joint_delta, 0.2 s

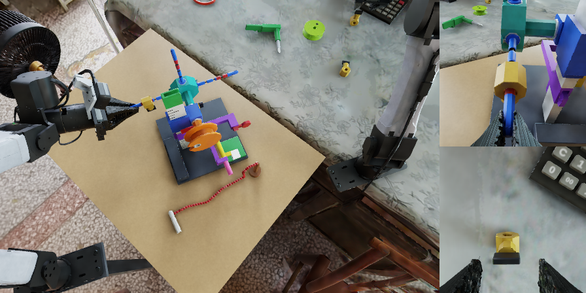R joints -25 130 112 -56 1 4, 458 -618 75, 24 -14 -96, -50 -87 0, 44. L joints -24 92 46 10 57 31, 284 119 154, 5 -95 -32, -100 -6 3, 8. Camera -83 15 709, 36 -10 -93, -32 -95 -2

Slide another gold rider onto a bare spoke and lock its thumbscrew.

R501525495515498491501 L499500509498508501497
